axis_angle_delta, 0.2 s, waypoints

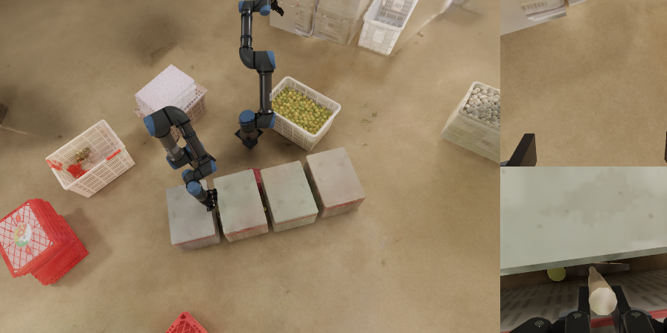R 398 -320 237, 16 17 -97, 90 -43 7, 17. L -530 865 610, -9 49 -87, 99 15 -1, 87. Camera 1175 -363 2165, -41 19 -89, 54 84 -7

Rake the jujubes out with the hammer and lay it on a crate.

right position: -1.4 0.6 0.0; rotation: 0.62 -0.54 -0.57 0.6; gripper: 0.0
